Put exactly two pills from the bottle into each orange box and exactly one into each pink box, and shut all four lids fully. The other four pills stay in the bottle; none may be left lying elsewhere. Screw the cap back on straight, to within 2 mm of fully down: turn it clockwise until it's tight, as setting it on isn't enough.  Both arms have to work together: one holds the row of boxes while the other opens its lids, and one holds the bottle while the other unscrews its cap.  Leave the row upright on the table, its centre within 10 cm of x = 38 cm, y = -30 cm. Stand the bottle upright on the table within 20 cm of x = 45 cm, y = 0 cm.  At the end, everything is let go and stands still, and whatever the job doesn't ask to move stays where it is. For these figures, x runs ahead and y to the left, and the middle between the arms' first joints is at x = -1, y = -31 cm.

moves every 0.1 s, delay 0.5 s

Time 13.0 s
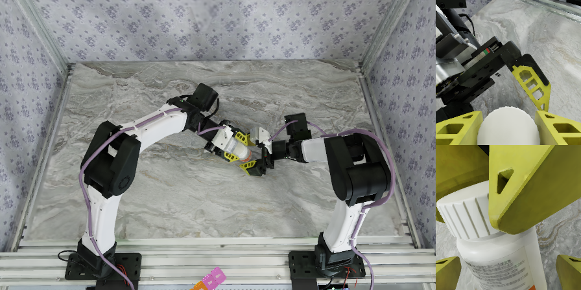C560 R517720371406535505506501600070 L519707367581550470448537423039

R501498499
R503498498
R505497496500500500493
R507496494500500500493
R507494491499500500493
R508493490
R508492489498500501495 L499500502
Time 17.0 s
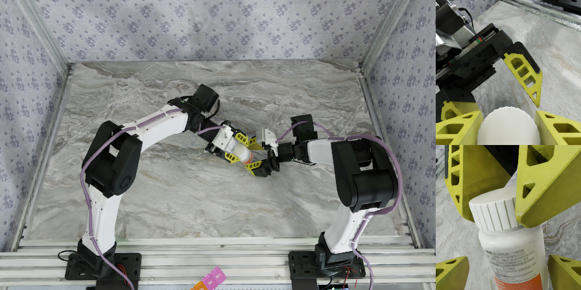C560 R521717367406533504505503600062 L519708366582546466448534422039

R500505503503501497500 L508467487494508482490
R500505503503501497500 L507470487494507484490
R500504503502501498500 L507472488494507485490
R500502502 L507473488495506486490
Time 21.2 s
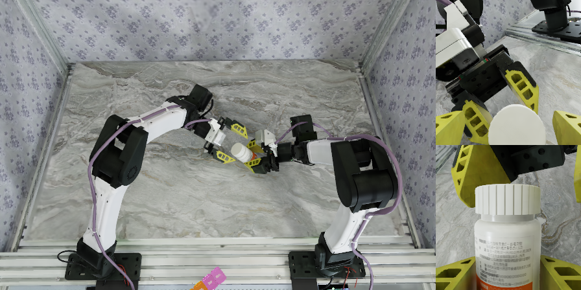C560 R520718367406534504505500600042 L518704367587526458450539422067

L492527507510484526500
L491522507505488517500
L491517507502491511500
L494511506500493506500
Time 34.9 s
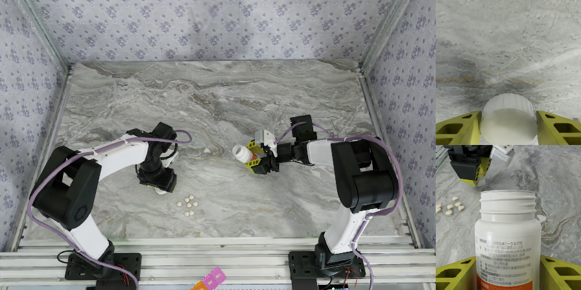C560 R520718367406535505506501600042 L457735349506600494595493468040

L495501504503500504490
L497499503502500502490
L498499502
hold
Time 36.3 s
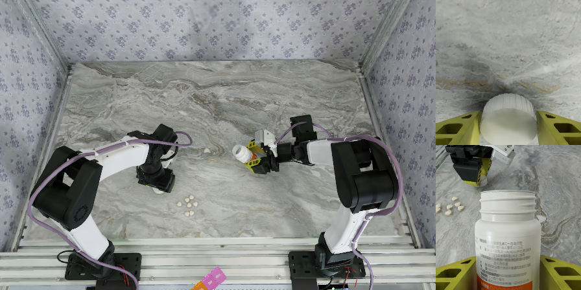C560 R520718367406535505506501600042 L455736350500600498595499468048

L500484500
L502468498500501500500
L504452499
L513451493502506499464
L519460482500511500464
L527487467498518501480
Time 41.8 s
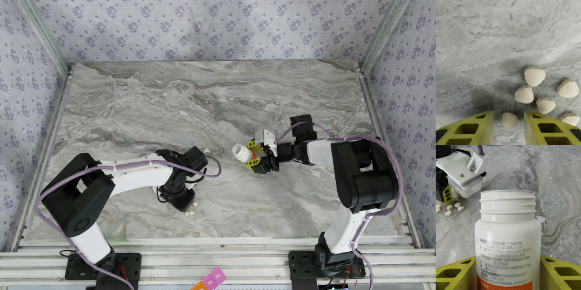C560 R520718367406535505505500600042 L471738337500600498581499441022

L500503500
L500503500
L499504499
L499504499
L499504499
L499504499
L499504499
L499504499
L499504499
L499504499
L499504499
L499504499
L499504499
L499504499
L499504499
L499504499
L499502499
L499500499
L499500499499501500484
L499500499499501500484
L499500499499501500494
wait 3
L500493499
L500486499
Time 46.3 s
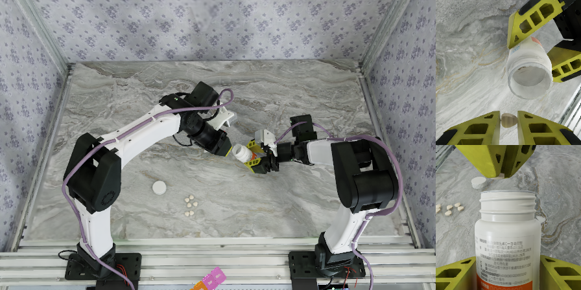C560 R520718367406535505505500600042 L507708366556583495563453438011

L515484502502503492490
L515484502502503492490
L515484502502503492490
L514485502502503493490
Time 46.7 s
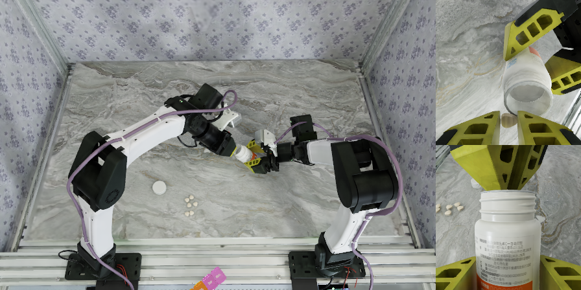C560 R520718367406535505506501600042 L510709367558582495562453437011

L510487501502502495490
L504492501501501497490
L499496501
L497498502
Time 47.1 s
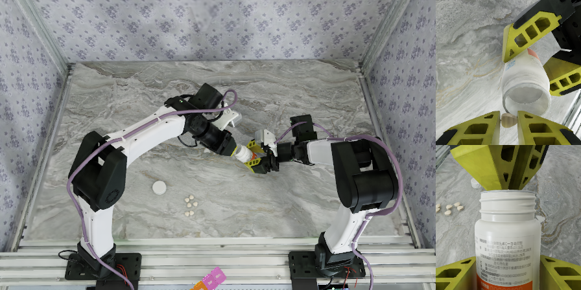C560 R520718367406535505506501600042 L511709367559581495561452437011

L497498502
L497498502
L498499501
L498499500
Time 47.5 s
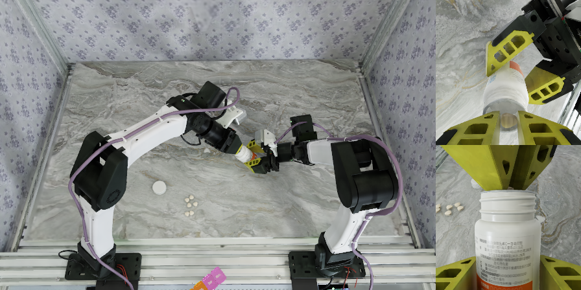C560 R520718367406535505506501600042 L515706367563577495556449435011

L498499500
L498499500
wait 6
L498499500500499501514
L499500500500500501511
L499499500501500501509
hold
hold
hold
L494491500
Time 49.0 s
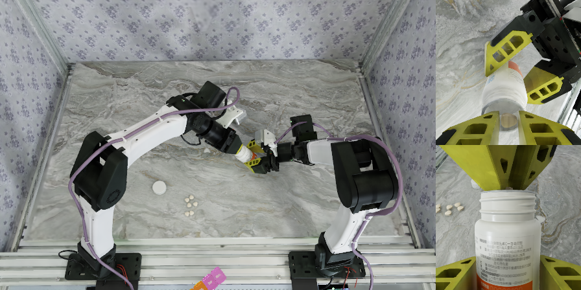C560 R520718367406535505506501600042 L515706367563577494556449435017

L488483500501499500500
L473478497500498504500
L458475496501496507500
L443488491500493513540
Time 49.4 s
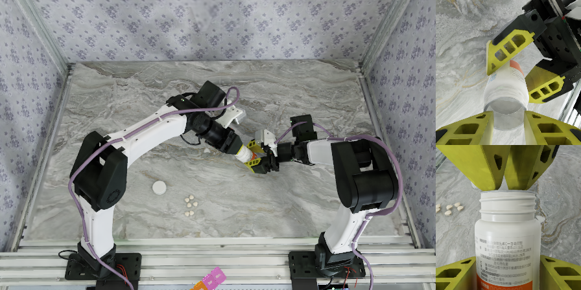C560 R520718367406535505506500600042 L514706367563577494556449435021

L433505485499490519540
L426529476495488526524
L421546473493486531500
L419552473492485532500
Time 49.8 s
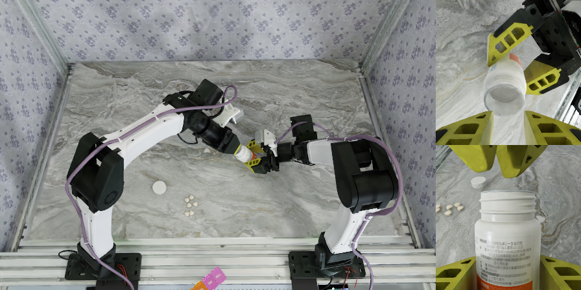C560 R520718367406535505506500600042 L511703367561579494559450437021

L418550475493484532500
L421545476495484531500
L423543477495484530500
L436542480496486526500
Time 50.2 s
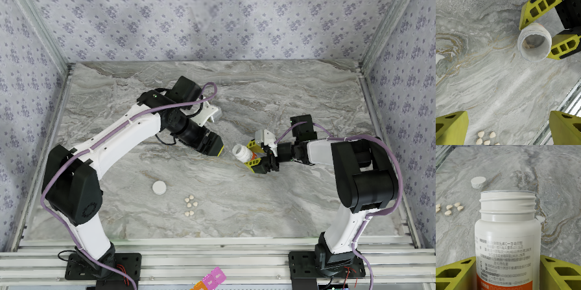C560 R520718367406535505506500600042 L493700363549587501572460443062

L446542483496488522500
L464536488498492515500
L477530494500495509500
L487521499501497506500
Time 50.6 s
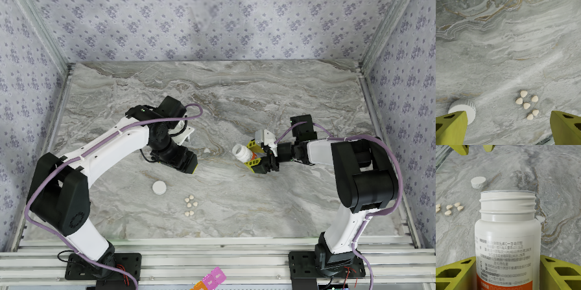C560 R520718367406535505506500600042 L471714356523597501588480456063

L490515500500498504500
L491512498499498504500
L491512496498498504500
L490512495498498504500
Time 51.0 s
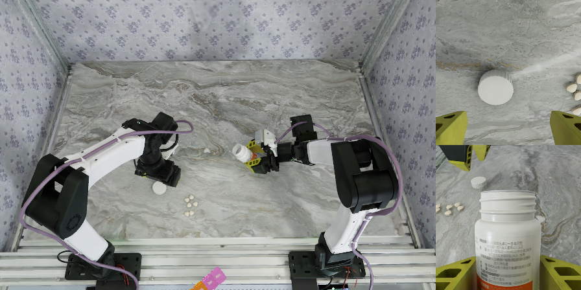C560 R520718367406535505506500600042 L458724350504600498594495465063

L490512495498498504500
L491510495497499504500
L494507496498499503500
L497505498
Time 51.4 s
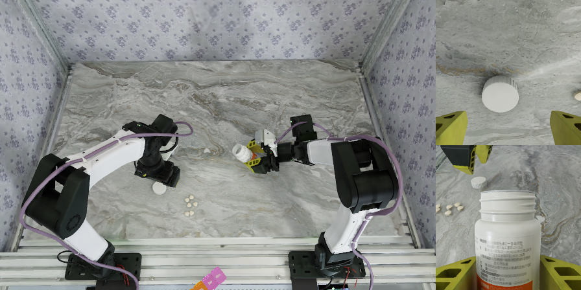C560 R520718367406535505506500600042 L457725352504600500594497466063

L498504497
L499502498
hold
hold
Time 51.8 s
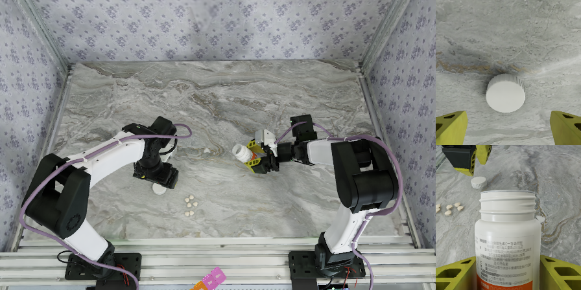C560 R520718367406535505506500600042 L455727351501600500594499467063

hold
L500505499
L500510499
L500518499500500499495
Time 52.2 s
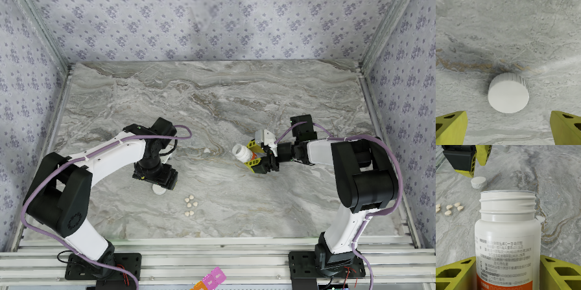C560 R520718367406535505506500600042 L455728350500600499595500468063

L500523500500500499495
L501521502
L503516504
L504508506503501498500
L504503505503501498500
L503500504
L502500502
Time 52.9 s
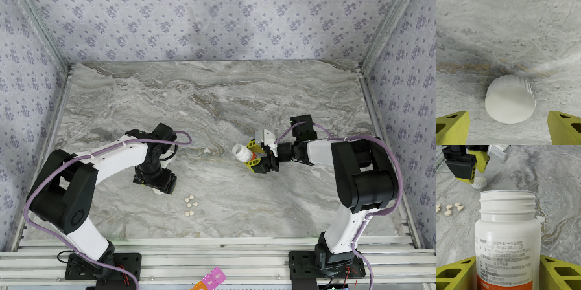C560 R520718367406535505506500600042 L454734348498600496595500468059

L502499502
L502499501
L502499501
hold
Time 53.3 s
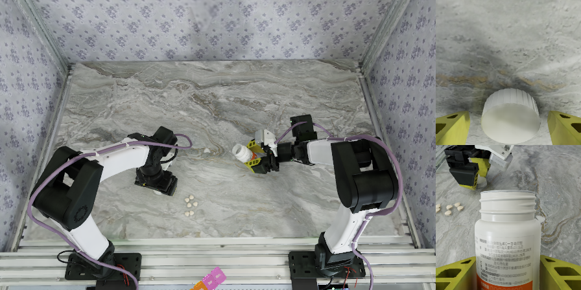C560 R520718367406535505506500600042 L454737349499600498595500468059

hold
L501499500500500499460
L501499500500500499460
L501499500500500499460
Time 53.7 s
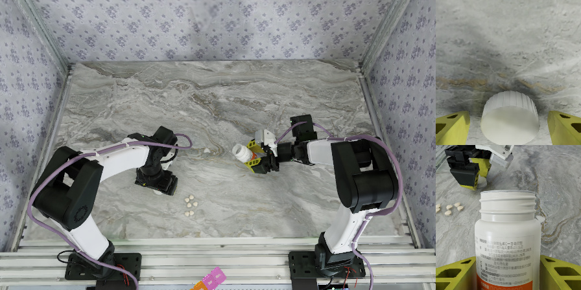C560 R520718367406535505506500600042 L454737350500600499595500468059

L501499500500500499461
L501499500500500499461
L501499500500500499461
L501492500
L501484500
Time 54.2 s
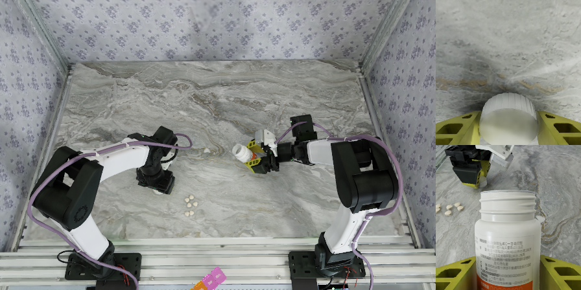C560 R520718367406535505506500600042 L454737350500600499595500468040

L509470503500502496490
L517455506501504493490
L535445513503508486490
L547443512503511481490
L558447510501514477490
L566450509500517474490
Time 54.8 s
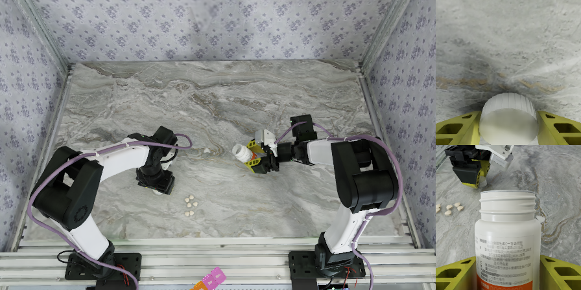C560 R520718367406535505506500600042 L454737349499600498595500468040

L570452510500518472490
L572456511500519472490
L573459510499519472490
L573458511500519472490
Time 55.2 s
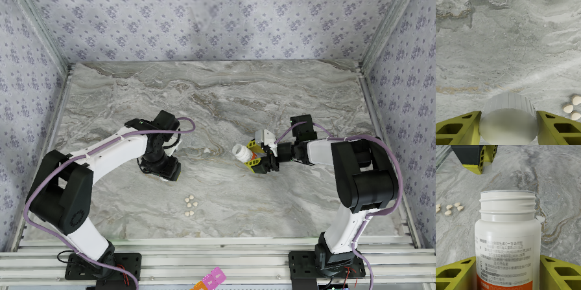C560 R520718367406535505506500600042 L463723356511599503593491463040

L570465510500517474490
L565473507500516476490
L556488503500512482490
L548497501501509486490
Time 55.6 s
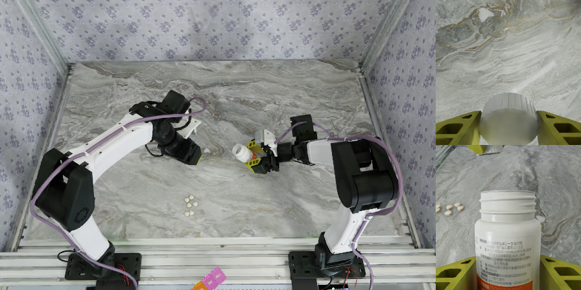C560 R520718367406535505506500600042 L482709363536593505581471449040

L538499500502507489490
L531498502502504491490
L524497503501503492490
L521498502501502493490
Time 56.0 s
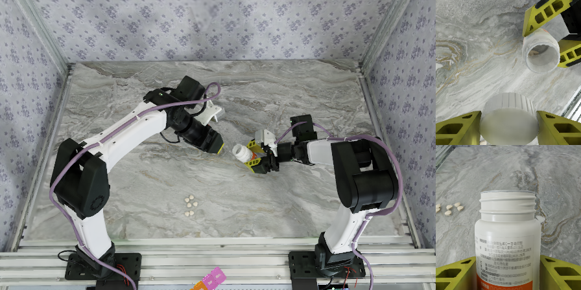C560 R520718367406535505506500600042 L499702367555584498566456440040

L518498501500502494490
L517496499500502494490
L514497499499502495490
L513497499499502495490
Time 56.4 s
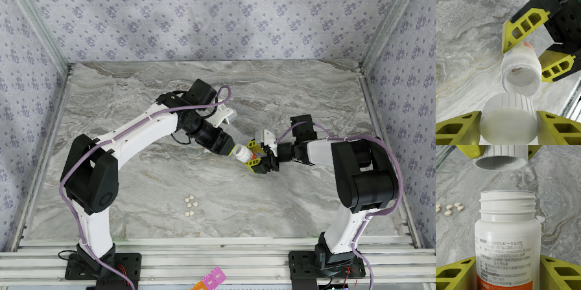C560 R520718367406535505506500600042 L507705367559581496561453436040

L513497498499502495490
L513497498499502495490
L512497498499502496490
L508497499499501497490
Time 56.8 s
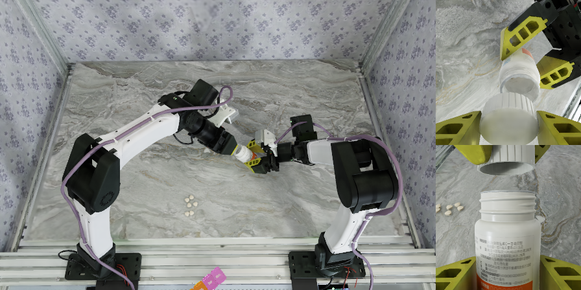C560 R520718367406535505506500600042 L509705368560580497560453435040

L505496501
L503495502
L502495503
L501497502
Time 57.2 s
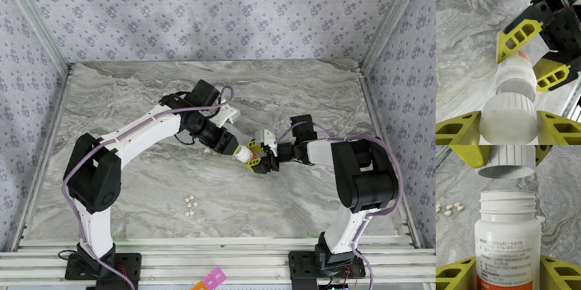C560 R520718367406535505506500600042 L510705367562579496558451435040

hold
hold
hold
hold
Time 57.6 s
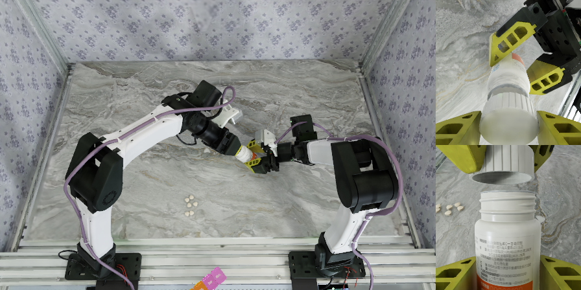C560 R520718367406535505506500600042 L512705367563577494557449435040

L499503500500500499490
L499505501
L499505501
L498506500
L497507499
L496507498
L496507498
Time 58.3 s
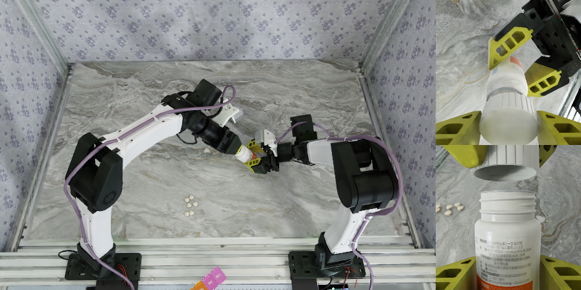C560 R520718367406535505506500600042 L512704367564577495556449435040

L496508497
L497507497
L498504498
hold
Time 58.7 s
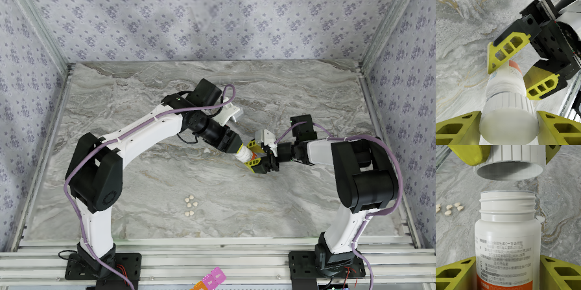C560 R520718367406535505506500600042 L513703368565576496556449434040

hold
hold
L500501501
L501502502
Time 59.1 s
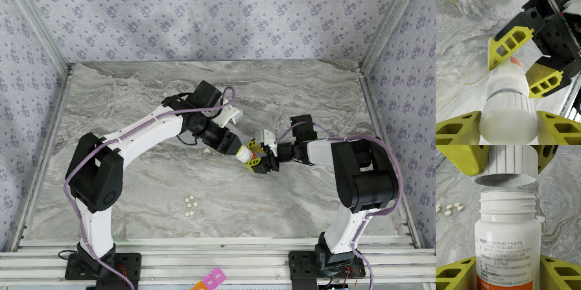C560 R520718367406535505506500600042 L513705367564576495556449435040

L502503502
L503504502
L504503501
L504503501
L505504501
L505505501
L505506500
L506507500
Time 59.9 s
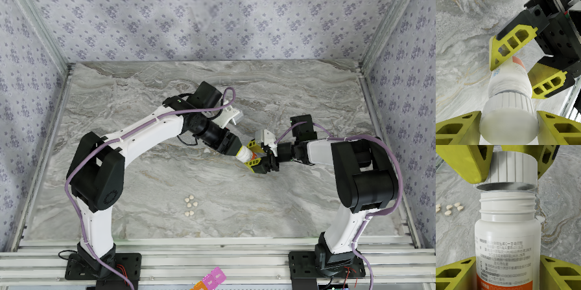C560 R520718367406535505506500600042 L513706367564577494556448435040

L505508501
L505507501
L503505501
L502504501
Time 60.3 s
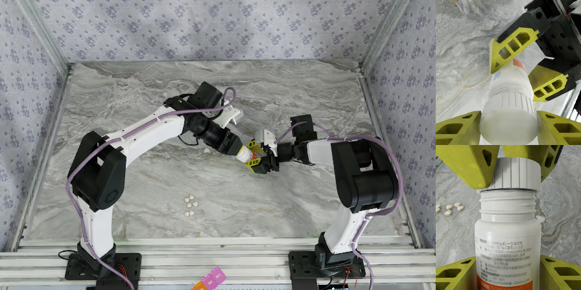C560 R520718367406535505506500600042 L514707368565576494556448435040

L501503501
L501503501
L501503501
L501503501
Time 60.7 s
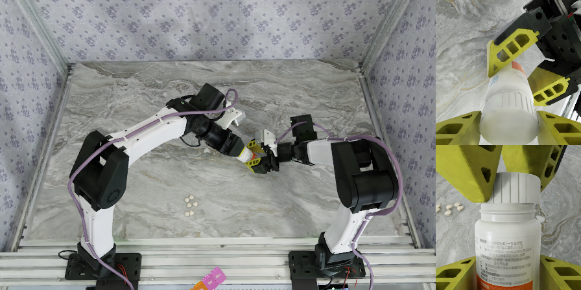C560 R520718367406535505506500600042 L515708368565576494555447435040

L501503501
L500503501
L500502501
L500502501
L499501501
hold
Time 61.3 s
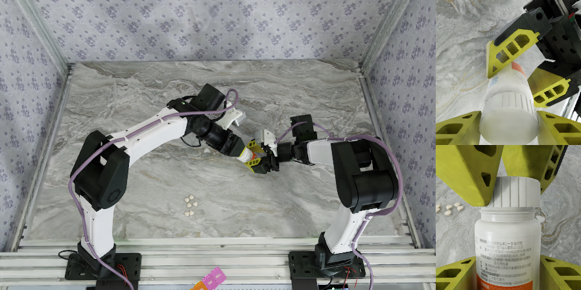C560 R520718367406535505506500600042 L515708367565576494555447435040

hold
hold
L500501501506506500490
L500501501511512500490
L500501501518521499490
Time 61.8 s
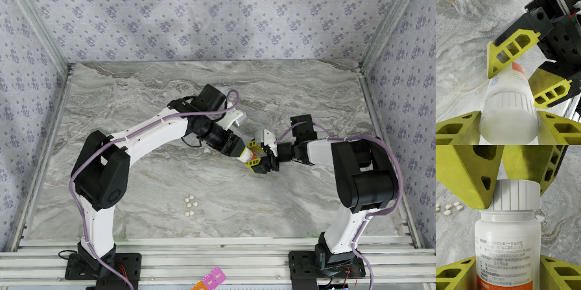C560 R521718368406535505506500600042 L515709368565576495556448435040

L500501500523527499490
L500501500531536498490
L500500500537544497490
L499500500544552497490
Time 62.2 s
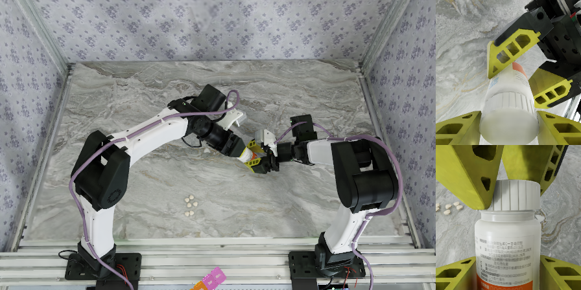C560 R521718368407535505506500600042 L515709368564576495555449433040

L499499500548557497490
L499499499550559497490
L499499499550560497490
L499499499545554497490
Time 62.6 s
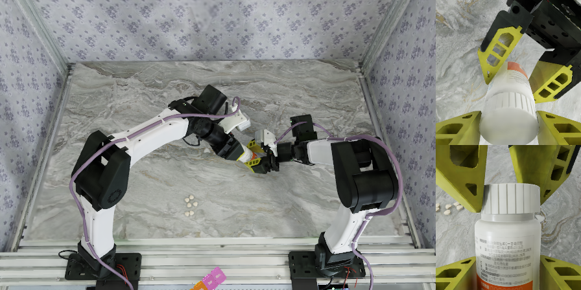C560 R521718368407535505506500600042 L516709368564577495535465413040

L498498498540549497490
L498498498530537497490
R499499498 L498498498522528498490
R499499498 L498498497514519498490
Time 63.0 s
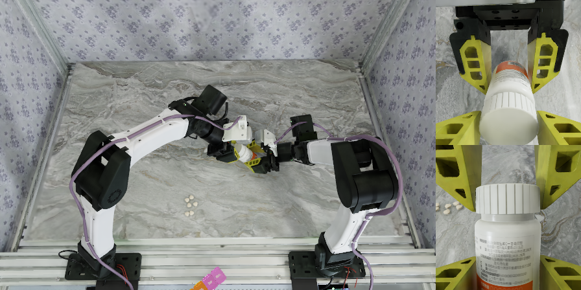C560 R521718368407535506506500600042 L516709369564577496485507401040

R499499498 L498498497509513499490
R500499498 L498498497508512499490
R500499497497500501490 L498499496508512499490
R499499497497500501490 L498498496508512499490
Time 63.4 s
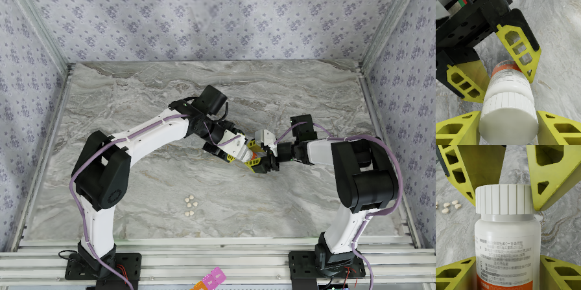C560 R521718368407536506506499600042 L516709369563577496449539423040

R499499497497500501490 L498499496508512499490
R500499497497500501490 L498499496507511499490
R500499497497500501490 L498499496507511499490
R499499497497500501490 L498499495507511499490
R499499497497499501490 L498499495507511499490
R499499497497499501490 L498499495506510500490
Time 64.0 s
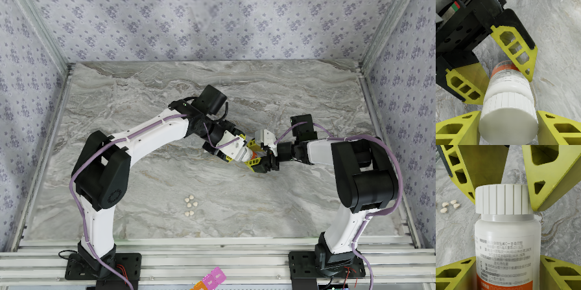C560 R521718368407536507506497600042 L516709369564577497446541426040

R499499497497499501490 L499498495506510500490
R499499497497499501490 L499497496506509500490
R499499497497499501490 L499497496506509500490
R500499497 L499498496505507500490
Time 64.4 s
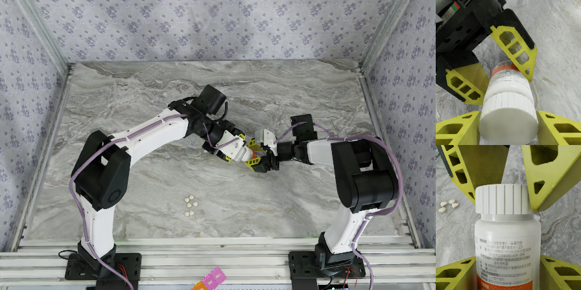C560 R521718369407536507506497600042 L516709370564576497446543427040

R500499497 L499498497504506501490
R500499498 L500498497503505501490
L500498498503504501490
L500498499503503501490
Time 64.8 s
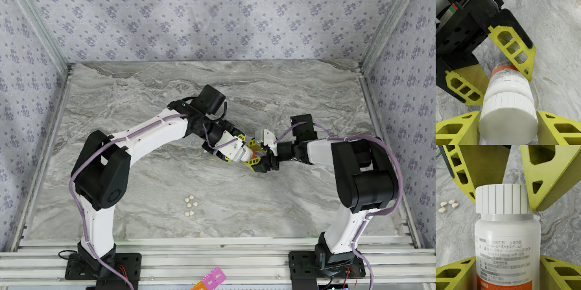C560 R521718369407536507506497600042 L516709370565576496444544430040

L500498500503502501490
L500499501503502501490
R500501502 L501499501503502501490
R500501502 L501500501503501501490
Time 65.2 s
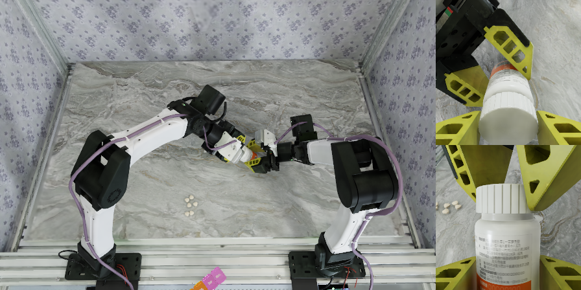C560 R521718368407535506506499600043 L516709369565576495442545432040

R500502502
R501502502
R501502502
R501502502502501499520
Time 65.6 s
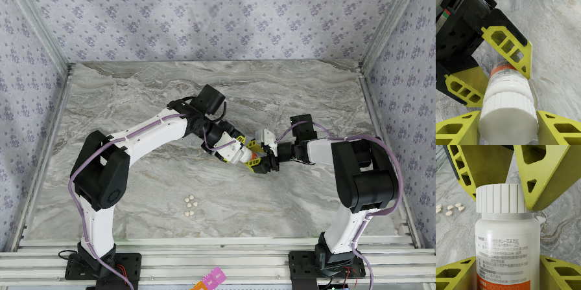C560 R520717367406534504505501600043 L516708369565576495441546433040

R500502502501501499520
R501502502502501499518
R502505507506502496500 L500497506494491497490
R502507508508502495500 L499495510491487496490
